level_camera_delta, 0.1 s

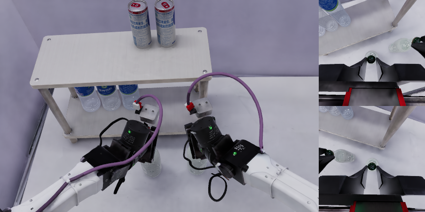R 59 810 448, -24 62 74, 95 0 30, 27. L -91 815 445, 26 63 73, 94 1 -33, 27. Camera 994, -5 81 58, 100 7 0

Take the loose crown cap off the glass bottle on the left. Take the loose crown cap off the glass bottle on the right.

R502482495500500500496 L497481495501500500495
